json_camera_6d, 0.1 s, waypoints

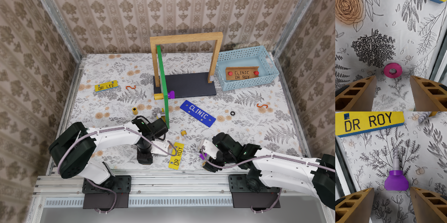R 175 208 952, -47 25 85, 42 -78 46, 53. L -91 191 957, 1 51 86, 0 86 -51, 51. Camera 950, -3 -49 -87
{"right": {"position": [0.175, 0.208, 0.952], "rotation": [-0.778, -0.570, -0.264, 0.416, -0.782, 0.463], "gripper": 0.053}, "left": {"position": [-0.091, 0.191, 0.957], "rotation": [1.000, -0.003, -0.011, -0.003, 0.863, -0.506], "gripper": 0.051}}

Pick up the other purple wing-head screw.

{"right": {"position": [0.166, 0.199, 0.960], "rotation": [-0.753, -0.588, -0.295, 0.446, -0.786, 0.428], "gripper": 0.054}, "left": {"position": [-0.089, 0.198, 0.971], "rotation": [0.999, -0.023, -0.024, 0.008, 0.872, -0.489], "gripper": 0.052}}
